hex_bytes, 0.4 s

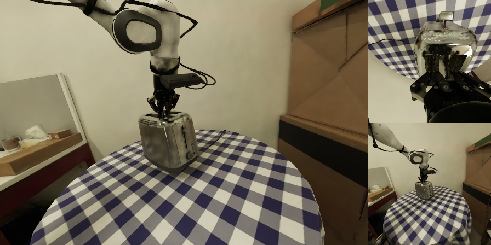R -95 108 505, -22 95 22, -74 -1 -68, 24. Camera 336, -4 27 96, 99 14 0

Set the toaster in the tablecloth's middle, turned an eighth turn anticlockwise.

7F8805804800800800FF7
